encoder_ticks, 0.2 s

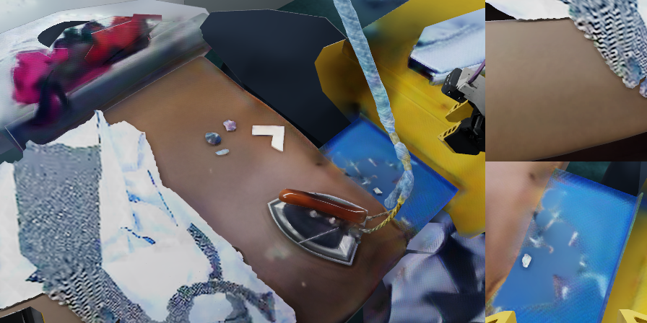R joints -43 124 128 -82 -38 -81, 397 -464 215, 55 34 -77, 63 -77 11, 41. L joints 14 77 98 -84 7 12, 272 277 306, 47 -1 -88, 0 -100 1, 93. Camera 76 50 805, 53 -21 -82, -36 -93 0
1557,3456,3504,1114,1613,1127,41,2205,2924,3167,1090,2127,2184,93

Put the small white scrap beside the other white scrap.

1528,3502,3474,1127,1562,1044,41,2205,2924,3167,1090,2127,2184,93
